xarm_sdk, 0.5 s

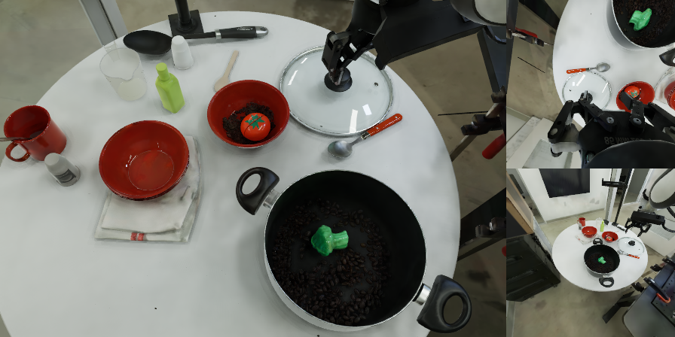R 446 -133 185, 1 -1 -100, 90 44 0, 78. Camera 580 302 667, 5 -46 -89, -100 -7 -2
arm.set_servo_cartesian([445.9, -132.6, 185.2, 179.8, 0.7, 115.8])
arm.set_gripper_position(757)

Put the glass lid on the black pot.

arm.set_servo_cartesian([448.2, -208.4, 181.1, 180.1, -0.2, 116.7])
